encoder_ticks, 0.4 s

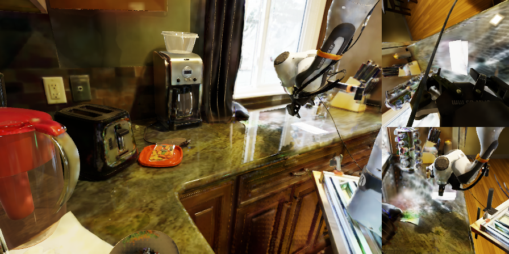R joints -30 3 -32 -139 -66 139 42, 511 142 98, 49 -46 -74, -42 62 -66, 84. Camera -622 332 386, 88 32 -36, 35 -94 2
1705,2086,1678,464,1301,3624,2530,84

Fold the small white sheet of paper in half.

1706,2077,1678,454,1298,3624,2533,85
